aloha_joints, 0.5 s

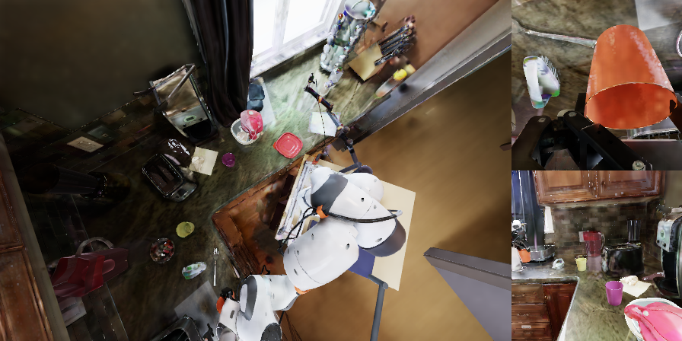R joints 44 6 25 -126 -44 155 65, 252 601 180, 39 36 -85, -64 77 3, 77. Camera 286 182 988, 8 -21 -97, -92 -38 0
[0.760, 0.100, 0.441, -2.194, -0.766, 2.711, 1.127, 0.87]

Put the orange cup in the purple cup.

[0.733, -0.030, 0.441, -2.301, -0.639, 2.720, 0.985, 0.42]
